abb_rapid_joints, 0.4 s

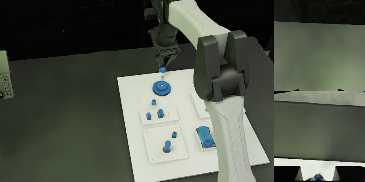R joints 5 136 125 -62 1 3, 492 -207 70, 30 1 -95, 2 -100 -1, 12. L joints 1 74 70 -42 0 0, 332 253 215, 70 1 -72, 1 -100 0, 73. Camera -107 12 714, 61 -14 -78, -20 -98 2
T_ROB_R: MoveAbsJ [4.9,136.3,125.3,-61.7,0.7,3.4], vmax, fine, tool0;
T_ROB_R: g_MoveTo 12.5;
T_ROB_L: MoveAbsJ [0.8,73.6,70.1,-42.3,-0.1,-0.1], vmax, fine, tool0;
T_ROB_L: g_MoveTo 73.0;

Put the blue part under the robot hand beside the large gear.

T_ROB_R: MoveAbsJ [5.3,137.6,124.9,-62.0,1.2,3.0], vmax, fine, tool0;
T_ROB_R: g_MoveTo 0.0;
